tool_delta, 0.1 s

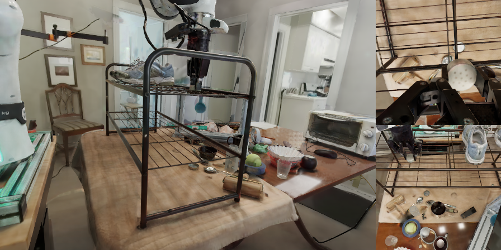R 29 25 697, 0 100 -1, -36 1 93, 40. Camera 358, 1 23 97, 100 -7 0

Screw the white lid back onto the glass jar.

R500500498500500500460
